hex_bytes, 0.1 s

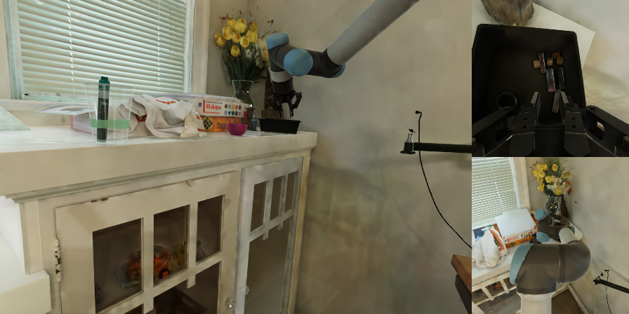R 205 0 1075, 28 83 49, 95 -17 -26, 25. Camera 466, 1 17 98, 100 -6 0

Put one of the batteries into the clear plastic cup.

7FE804801800800800B2E
